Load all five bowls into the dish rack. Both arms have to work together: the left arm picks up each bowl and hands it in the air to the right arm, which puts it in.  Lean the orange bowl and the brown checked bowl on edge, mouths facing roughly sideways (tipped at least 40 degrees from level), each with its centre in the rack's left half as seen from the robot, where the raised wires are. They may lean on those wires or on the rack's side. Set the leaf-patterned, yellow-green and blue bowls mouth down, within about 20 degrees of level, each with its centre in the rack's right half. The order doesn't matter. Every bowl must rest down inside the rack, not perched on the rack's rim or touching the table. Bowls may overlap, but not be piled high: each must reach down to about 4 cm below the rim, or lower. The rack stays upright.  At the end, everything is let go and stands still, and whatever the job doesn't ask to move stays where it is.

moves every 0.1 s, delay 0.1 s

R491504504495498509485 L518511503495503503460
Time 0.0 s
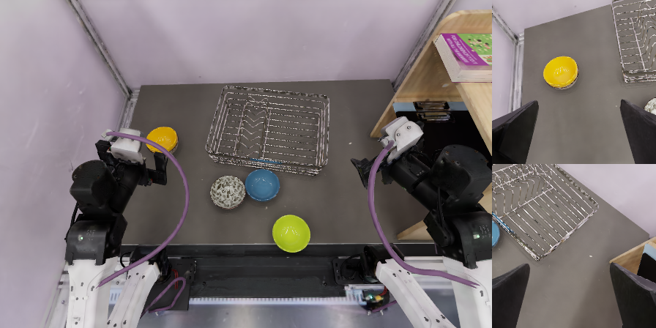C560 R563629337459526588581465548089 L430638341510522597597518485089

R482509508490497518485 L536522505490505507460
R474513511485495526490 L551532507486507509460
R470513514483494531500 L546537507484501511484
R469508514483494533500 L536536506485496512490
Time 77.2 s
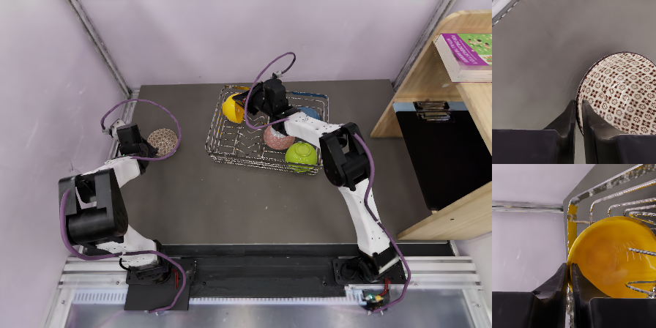C560 R481677423440526575536593496005 L402697381467563570573470562005

R499500498503498500496
R499499498503498500496
R499499498502499500526 L501485499500501502496
R499500498502499500526 L504468497500503502496
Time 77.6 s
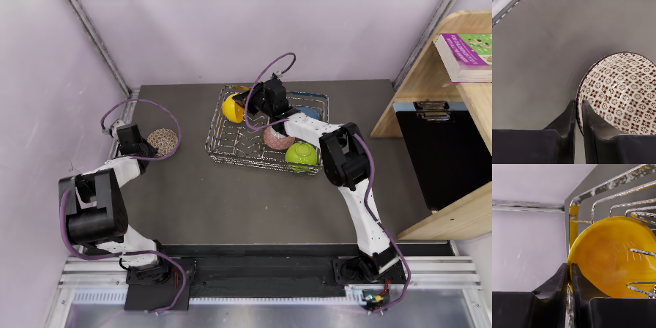C560 R480677423439525575535594498006 L402697381467563570573470562005

R515493496501499500523 L518454488501512505496
R531490492 L531441479503522507496
R538479476504497493500 L541430477508530509496
R537452464512495489500 L548428477511535508496
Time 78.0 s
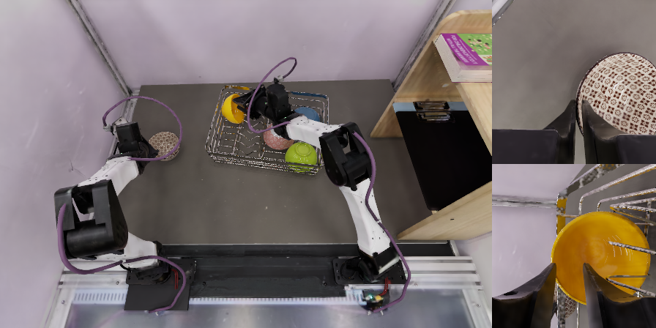C560 R484682421438527574537593497030 L406690376470565570579476556005

R527433450519491483500 L552438474509537508496
R517428443523488480500 L554448472506538508496
R513434439523486478500 L557454472504539508496
R511449434521486475500 L559454474505539508496
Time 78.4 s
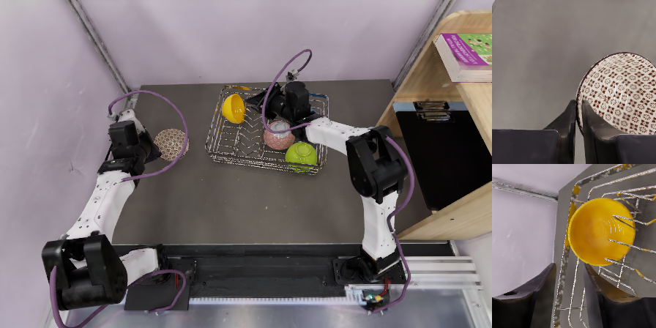C560 R495666409437524574549586514031 L419674368489559580595482527005

R510463431518486473505 L562451479507539508496
R512471430517487471505 L564446483510539507496
R514472431517487471500 L566446487512539506496
R516472431517488471500 L566450488512538506496
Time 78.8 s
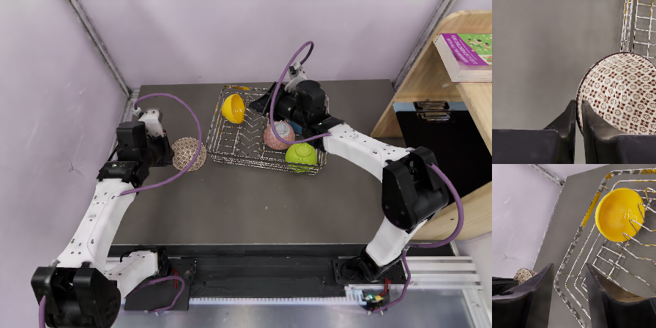C560 R498651390432521570562568539035 L436667361513561578599490492005

R517473431516488470500 L568454489511538505496
R518476431516489469500 L569457490511538505496
R517484433515489468500 L571461493510537505496
R517492435515490467500 L571465495510537505496
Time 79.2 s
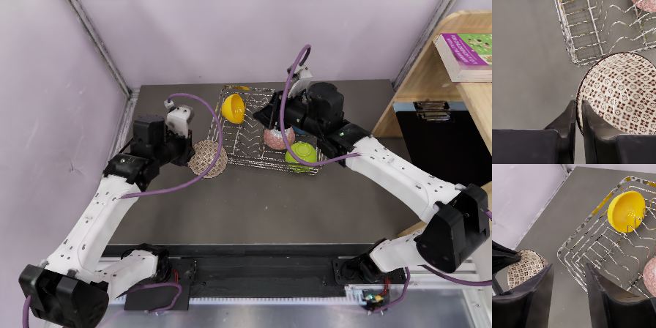C560 R501636370428521566568542561035 L455660357535560572590499456005

R512501440515491466500 L564469497509533503496
R508505443516491466500 L556470498509529502496
R502510449518492466500 L542470499509522499496
R500512454519492467500 L533471499508517498496
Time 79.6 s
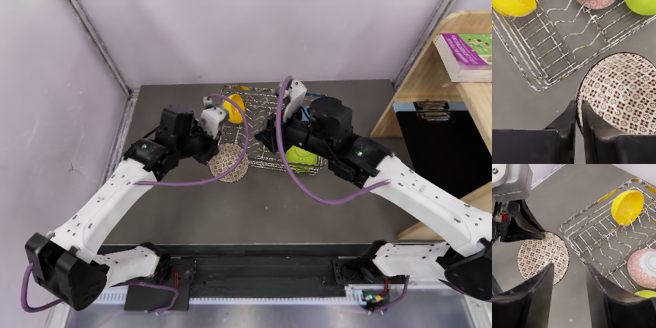C560 R500633351425529560565511575035 L473658356550563560573507432005

R494516460521493468500 L522471498507512495496
R491520465521494469500 L515472499507508494496
R484528471522494469500 L511473499506506493496
R479539476522495469500 L510473499506506493496
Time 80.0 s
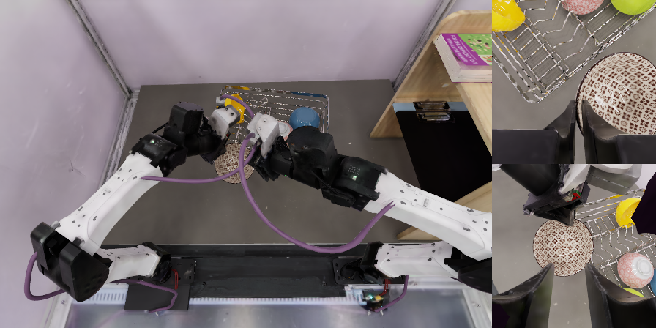C560 R493635335425535556552479583035 L477658356553563556567510426005

R477546485519496470500 L510473499506506493496
R479544491518497474500 L510473499506505493496
R486528498514499482500 L509475500506505493496
R492515500512501489500 L507479500505503495496
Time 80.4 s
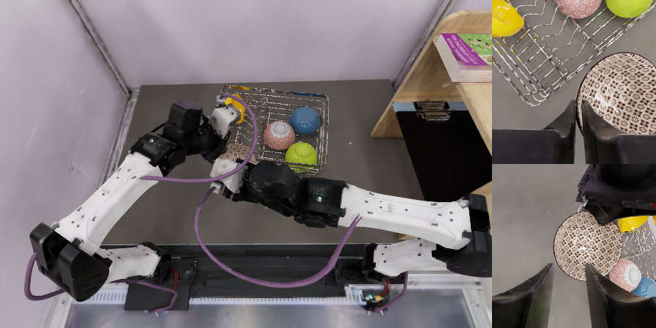C560 R484649328430545556534452581035 L479656356556562555565509425005

R498505501508502494500 L504485500504502496496
R502502501505503496500 L502489501504501497496
R504502501502503497500 L501493501503500498496
R504504501501503497500 L500497502
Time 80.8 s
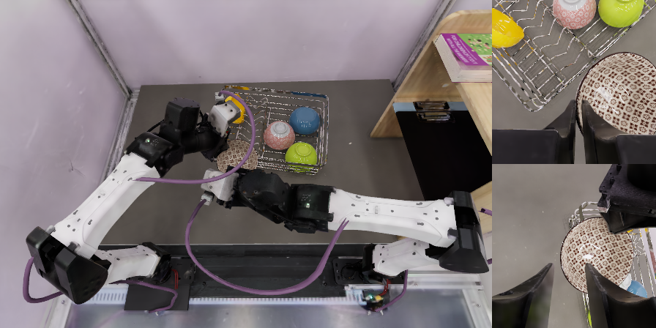C560 R481650328431543558531444577035 L480652355560558556563509423005

R504505500501502497500 L500501502
R504505500500502497500 L499503502
R504505499500502497500 L499504501
R503505499500501497500 L499504501
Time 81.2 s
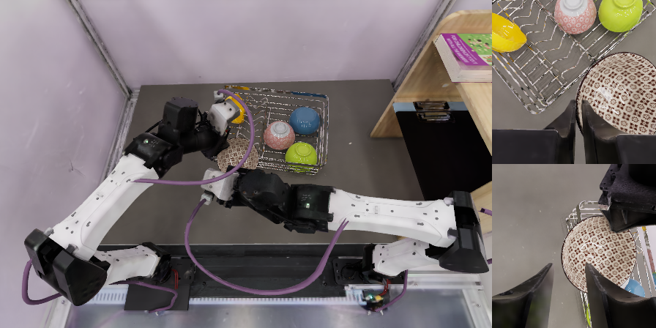C560 R482650328432543560531443576035 L480650356560556557563510423005

R503505499 L499505500
R503504499 L499505500
R503504499 L498505500
R502503499 L498505500
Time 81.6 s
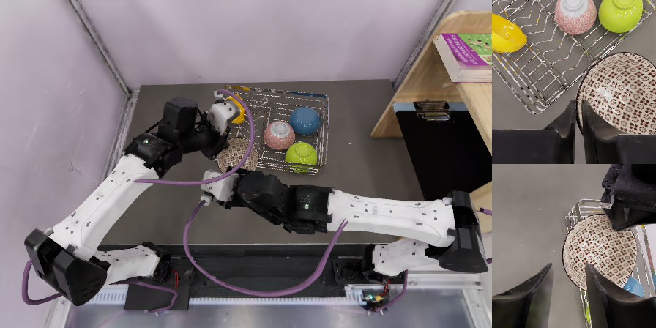C560 R482650328433544560531443576035 L480650356561556557563510423005

R501502499 L498505500
L499505500
L499505500
L499504500
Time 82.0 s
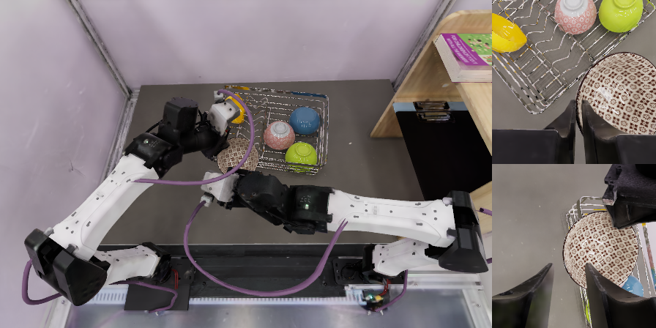C560 R482651328434545560530443576035 L480650356560556557563510423005

L499502500
hold
hold
R497509504503501498500
R494517508505502495500
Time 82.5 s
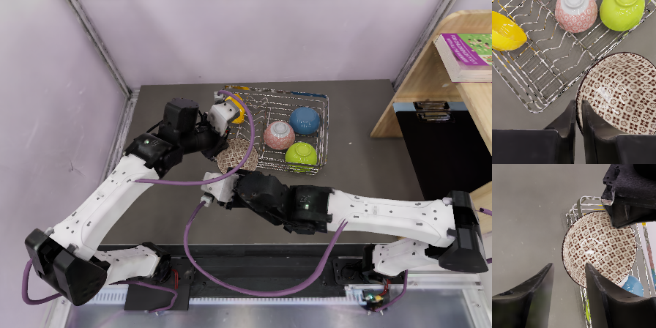C560 R482651328434545560530442576035 L480651356560556557564510423005

R492521510507502494500
R491518511507502496500
R494506509506502500500
R495498510505502503500
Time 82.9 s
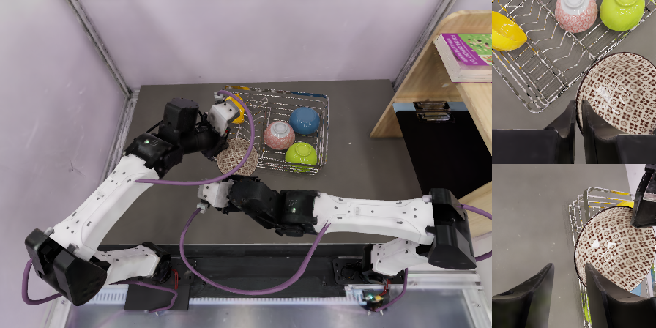C560 R482660330439549562525437574035 L480651356560556557564510423005

R495495511504501505500
R495497511503501504500
R496501512502501503500
R496501512501501503500
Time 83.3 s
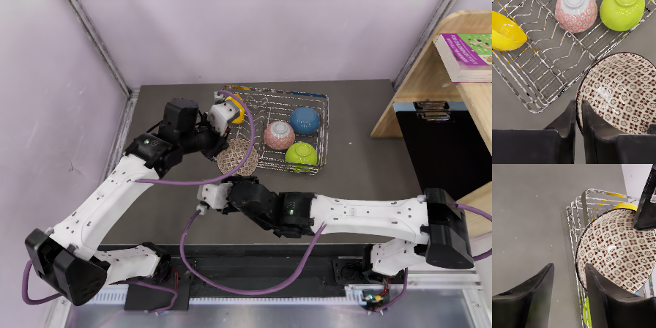C560 R481661330438547563525435572035 L480651356560556557564510423005

R498502514501501503500
R498501513500501504500
R497499510500500504500
R496497507500500504500
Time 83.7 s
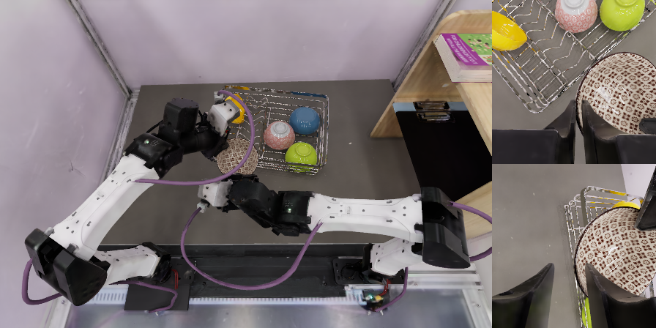C560 R481663333439547564525435571035 L480651356560556557564510423005

R495496505500500504500
R496496505500500504500
R496496505500500503500
R497497505
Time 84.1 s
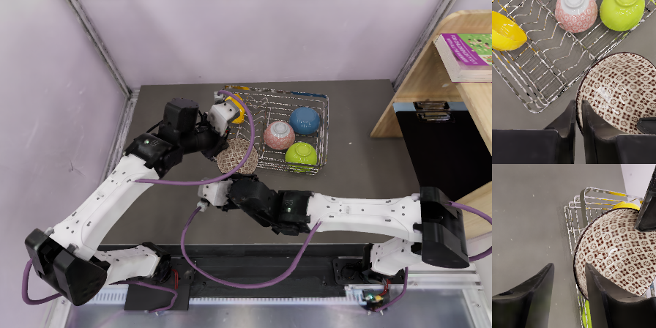C560 R481663333439546564526435571035 L480651356560556557564510423005

R498498504
R498498502
R499498500
R499498500
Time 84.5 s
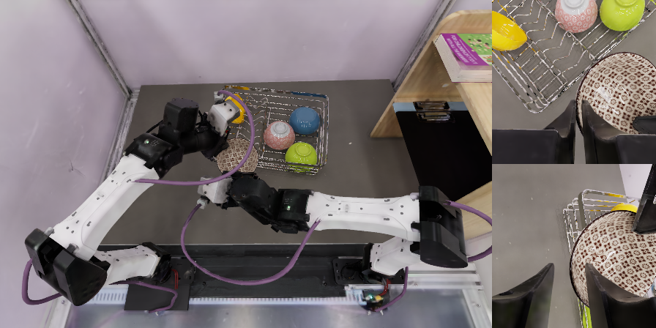C560 R480663334438545564527435571035 L480651356560556557564510423005

hold
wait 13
R500498500500500500465
R500499500500500500465
R501500500500500500479
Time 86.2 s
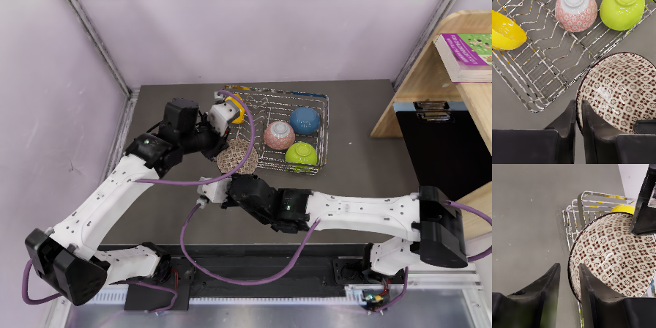C560 R480662334438545564527435572014 L480651356560557556563510423005

hold
R502499501
R502499501
R502499501
hold
hold
R502499501
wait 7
L500500500499499500531
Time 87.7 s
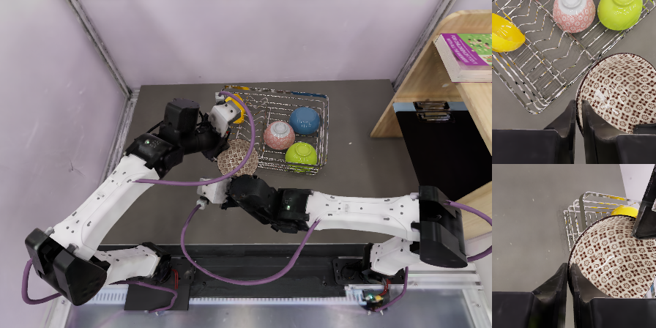C560 R480663334437545563526435572005 L480651355560557556562510422005

L500500500499499500531
L499500501500501501525
R498497499 L499500501502502502500
R496495499 L500501500502503503500
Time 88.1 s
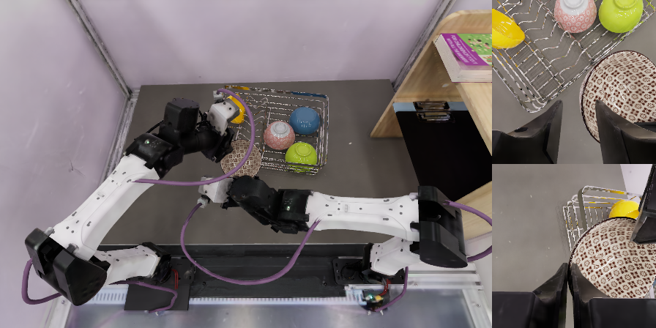C560 R481664335439546565528436571005 L480651356560556557566507425035

R496496499 L500502500502503503500
R496496499 L500502499501503503500
R496496498 L492488491501503502500
R497496499 L484474482
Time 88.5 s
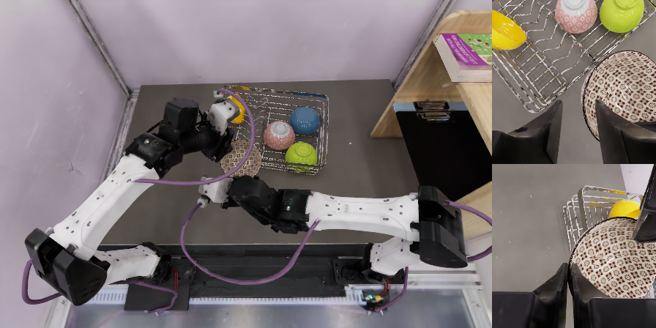C560 R481664335439546565528436571005 L480650356560556557565509424035

R496496498 L471473470
R497496499 L461477459
R497496499 L454491452498502501500
R498496499 L453503452496503501500
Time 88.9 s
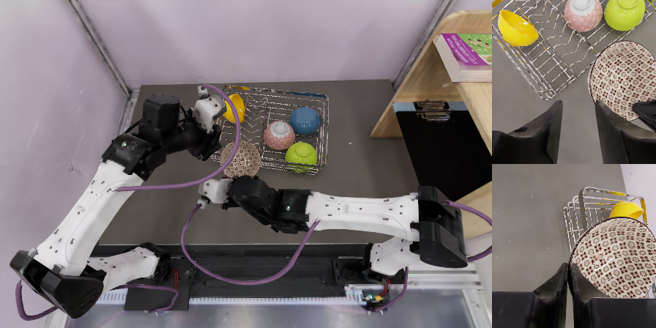C560 R481664334439546564527435571005 L471641351559553561566512426035

R498491508495504509497 L452517459493504502500
R497486516489508516497 L451527466491505502500
R497481524484512523497 L457529474490507501500
R496476528481515528497 L464528478491509500500
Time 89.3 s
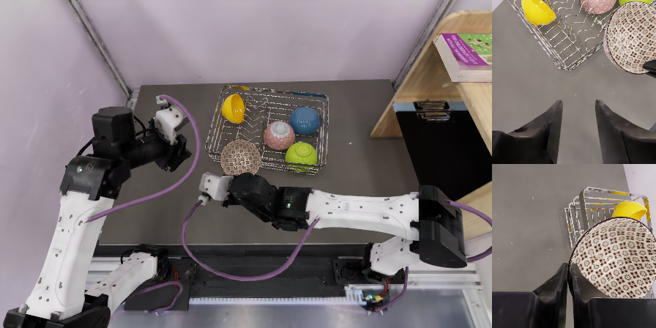C560 R481663337438546564532440573005 L452638344554552566570515430035

R494478526480515529497 L480523479492512498500
R493482523479514529497 L491519481493512497500
R492484522478514529497 L503514484494511496500
R491486523477514529497 L509509485496509496500
